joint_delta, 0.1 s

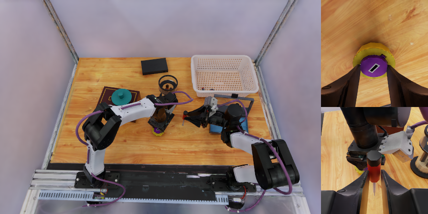R joints 11 76 20 56 -64 0, 256 -99 175, 25 97 -1, 97 -25 -1, 17. L joints -47 112 79 -44 -4 -14, 258 33 38, 18 -11 -98, -54 -84 -1, 41. Camera -167 0 976, 50 3 -86, 2 -100 -2

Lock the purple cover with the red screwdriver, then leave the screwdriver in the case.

R500500500500500500483 L500500500500500500513
